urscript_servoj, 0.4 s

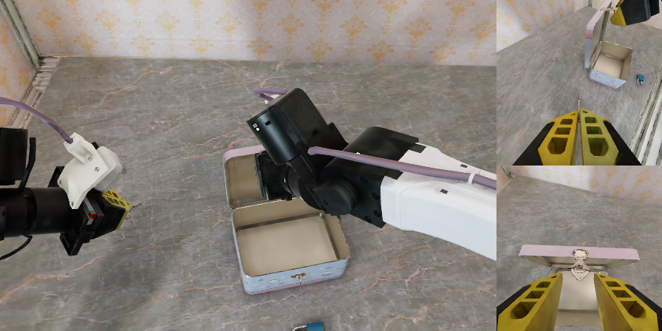R joints 51 87 70 -33 24 24, 304 -34 188, 67 20 -71, 30 -95 2, 39. L joints -1 49 38 -38 34 32, 231 193 170, 50 -60 -62, -77 -64 0, 0. Camera -98 -19 697, 62 6 -78, 7 -100 -2
servoj([0.8931, 1.5182, 1.2140, -0.5785, 0.4162, 0.4260]) # right
rq_move(148) # right
servoj([-0.0203, 0.8604, 0.6653, -0.6551, 0.5999, 0.5654]) # left
rq_move(254) # left

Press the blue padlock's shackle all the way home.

servoj([1.0012, 1.3711, 1.1606, -0.7930, 0.4437, 0.5683]) # right
rq_move(145) # right
rq_move(255) # left
